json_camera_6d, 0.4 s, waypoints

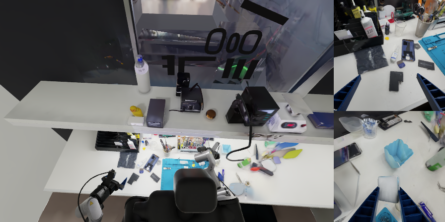R 429 368 1229, 59 12 80, 69 43 -58, 32. L -338 467 1004, 31 -20 93, 93 27 -25, 101. Camera 1303, 1 -64 -77
{"right": {"position": [0.429, 0.368, 1.229], "rotation": [0.416, -0.893, -0.169, 0.691, 0.432, -0.579], "gripper": 0.032}, "left": {"position": [-0.338, 0.467, 1.004], "rotation": [0.202, -0.941, -0.271, 0.931, 0.271, -0.247], "gripper": 0.101}}

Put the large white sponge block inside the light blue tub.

{"right": {"position": [0.545, 0.323, 1.256], "rotation": [0.585, -0.727, -0.359, 0.450, 0.659, -0.603], "gripper": 0.021}, "left": {"position": [-0.338, 0.467, 1.004], "rotation": [0.202, -0.941, -0.271, 0.931, 0.271, -0.247], "gripper": 0.101}}
